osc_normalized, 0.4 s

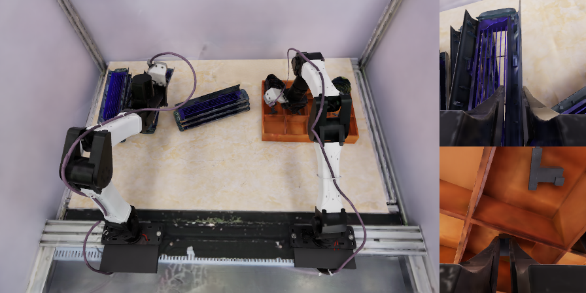R 478 -259 28, -10 24 -97, 94 33 -1, 11. L 492 236 142, 92 -11 -38, -17 -98 -14, 18. Camera -184 -40 956, 48 6 -88, 3 -100 -6

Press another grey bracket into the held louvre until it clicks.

[-0.009, 0.001, 0.179, 0.001, -0.046, -0.014, 0.87, -0.181, -0.180, 0.137, -0.007, 0.006, -0.224, 1.00]
